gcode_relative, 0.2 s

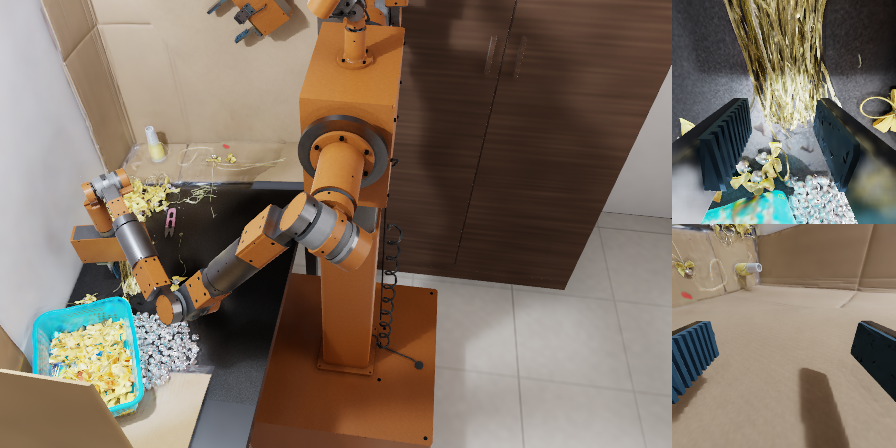R 376 -366 426, 78 -1 -63, 63 2 78, 88. L 535 170 44, 2 -6 -100, -97 -22 0, 41. Camera -106 989 1196, 10 -67 -74, -99 -14 0

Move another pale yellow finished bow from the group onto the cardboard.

T2 G91 G1 X1.4 Y55.5 Z-2.9 A3.2 B0.8 C2.2 S41.2
